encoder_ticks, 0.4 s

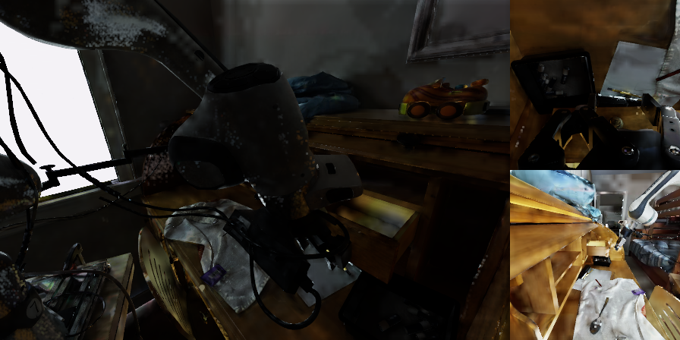R joints -55 6 40 -137 33 161 -62, 564 -143 197, 42 13 -90, -29 96 0, 55. Camera 357 -394 490, 32 88 -35, 93 -36 -6
1417,2115,2504,490,2426,3883,1343,55

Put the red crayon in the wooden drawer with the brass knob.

1496,2101,2501,394,2324,3986,1617,54
